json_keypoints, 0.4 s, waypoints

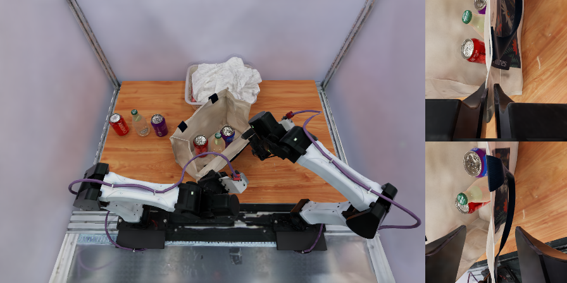R 232 -106 244, 62 12 -77, -57 -61 -55, 59. L 128 26 206, 85 -29 -43, -52 -54 -66, 7. Camera -184 13 970, 50 2 -87, 1 -100 -2
{"right": {"points": [157.4, -120.4, 337.0, 254.2, -81.6, 265.8, 209.5, -129.4, 222.3]}, "left": {"points": [26.1, 61.6, 258.1, 121.4, 19.2, 197.3, 135.4, 33.6, 215.0]}}

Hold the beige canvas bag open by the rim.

{"right": {"points": [186.6, -78.9, 381.6, 262.6, -54.8, 283.4, 228.3, -126.0, 271.9]}, "left": {"points": [25.5, 61.1, 258.6, 122.5, 20.5, 200.0, 133.0, 31.3, 213.3]}}
